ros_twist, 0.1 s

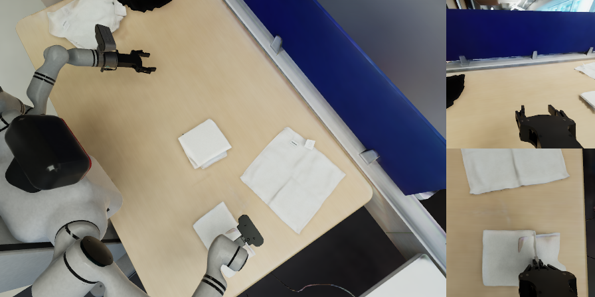R 219 -394 34, -1 0 -100, -7 -100 0, 8. L 420 333 141, 78 -20 -59, -26 -96 -2, 64. Camera 235 -344 1069, 19 23 -96, 77 -63 0

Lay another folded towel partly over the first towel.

right_twist: {linear: {x: 0.002, y: 0.004, z: 0.009}, angular: {x: 0.01, y: -0.10, z: -0.01}}
right_gripper: {position: 0.047}
left_twist: {linear: {x: 0.000, y: 0.000, z: 0.000}, angular: {x: 0.00, y: 0.00, z: 0.00}}
left_gripper: {position: 0.064}
